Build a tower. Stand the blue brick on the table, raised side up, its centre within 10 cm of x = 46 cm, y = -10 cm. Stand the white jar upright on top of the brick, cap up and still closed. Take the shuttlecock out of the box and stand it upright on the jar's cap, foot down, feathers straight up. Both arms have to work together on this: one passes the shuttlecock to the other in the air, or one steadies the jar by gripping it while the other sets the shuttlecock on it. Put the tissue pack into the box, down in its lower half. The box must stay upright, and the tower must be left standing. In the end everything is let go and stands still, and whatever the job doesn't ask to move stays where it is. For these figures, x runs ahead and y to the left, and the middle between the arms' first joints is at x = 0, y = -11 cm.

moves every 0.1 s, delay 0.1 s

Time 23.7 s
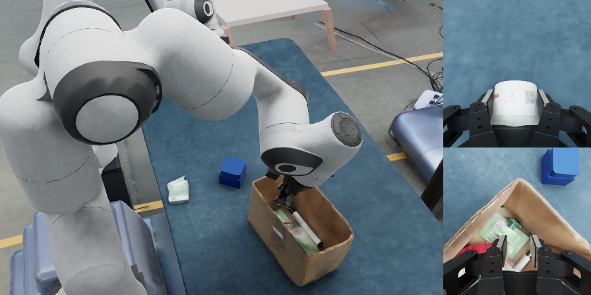C547 R532707405478594527530481594040e457577357 L493730542521586453409499458047e424592510

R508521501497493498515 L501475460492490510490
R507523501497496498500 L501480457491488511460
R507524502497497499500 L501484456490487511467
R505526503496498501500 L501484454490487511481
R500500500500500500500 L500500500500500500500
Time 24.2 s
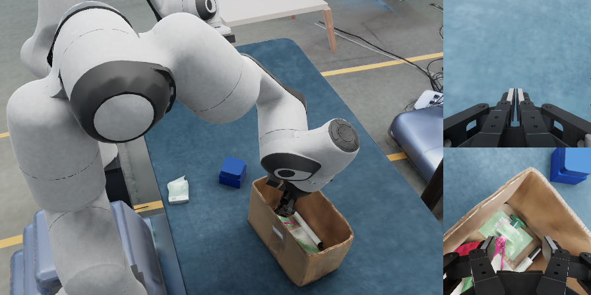C547 R532713404477594524526482595055e460578358 L495723527518582446416485448002e423587502

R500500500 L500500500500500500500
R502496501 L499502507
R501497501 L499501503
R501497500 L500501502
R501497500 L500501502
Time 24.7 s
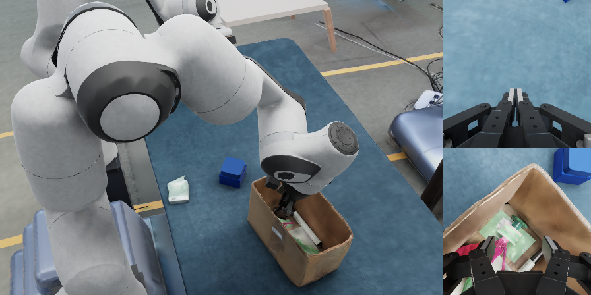C547 R532714404476594524526482595055e461579359 L495723526519583447416486448002e423586501

R502503501498499500500 L499494506499499501514
R502509502497499501500 L498487509499500501514
R501516502496499503500 L496481518501501500535
R500523501495499504500 L495476527503504500524
R499528501494501506500 L492479536507507499535
